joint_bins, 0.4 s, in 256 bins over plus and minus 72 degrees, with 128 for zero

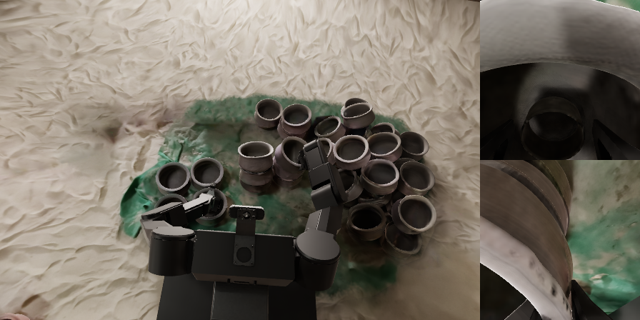R joints -55 19 41 -38 -93 -73 56, 551 -276 242, 0 29 -96, -95 -29 -9, 21. L joints 28 -24 -72 65 61 30 -38, 400 172 51, 26 -4 -96, -18 -98 -1, 67. Camera -182 18 1498, 52 1 -86, 5 -100 2

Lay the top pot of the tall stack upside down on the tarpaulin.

127 130 130 123 128 124 130 0 129 123 128 142 127 135 122 173
